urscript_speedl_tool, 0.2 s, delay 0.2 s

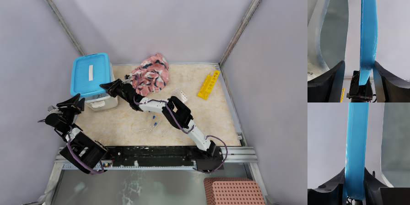R -320 611 454, -81 -8 58, -6 100 4, 17. L -452 629 387, -5 2 100, -5 -100 2, 43. Camera 859, -3 87 48, 100 3 0

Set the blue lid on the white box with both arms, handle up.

speedl(in_tool([0.000, 0.000, 0.000, 0.00, 0.00, 0.00]), a=5) # right
rq_move(255) # right
speedl(in_tool([0.000, 0.001, 0.002, -0.01, -0.01, 0.00]), a=5) # left
rq_move(128) # left
